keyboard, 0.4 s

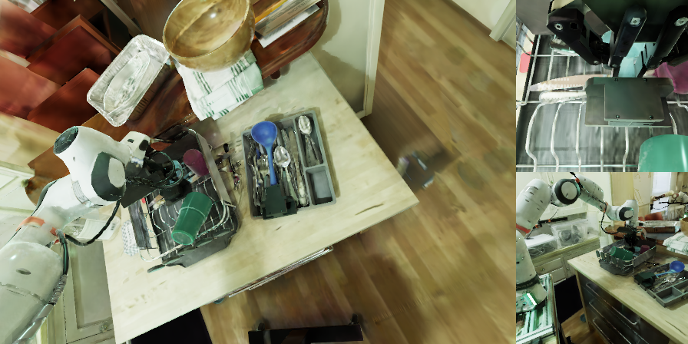R -543 655 224, 0 100 -1, 92 0 40, 22. Camera 766, -33 89 30, 94 34 0

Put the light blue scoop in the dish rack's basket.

> f1 z20
